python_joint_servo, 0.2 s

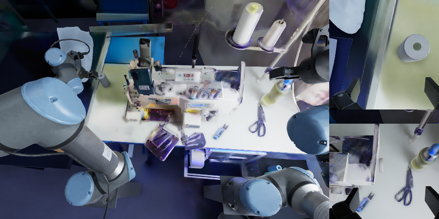R joints -72 -54 -113 -78 81 15, 368 -395 448, 46 -2 -89, -1 -100 2, 88. L joints -59 -103 -117 -32 85 18, 574 485 147, 31 7 -95, 20 -98 -1, 87. Camera 14 -31 929, 43 7 -90, 4 -100 -6
right.servo_j([-1.265, -0.935, -1.972, -1.356, 1.416, 0.270])
right.gripper.move(0.088)
left.servo_j([-1.034, -1.801, -2.035, -0.560, 1.476, 0.308])
left.gripper.move(0.087)

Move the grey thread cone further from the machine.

left.servo_j([-1.136, -1.886, -1.982, -0.502, 1.480, 0.248])
left.gripper.move(0.088)
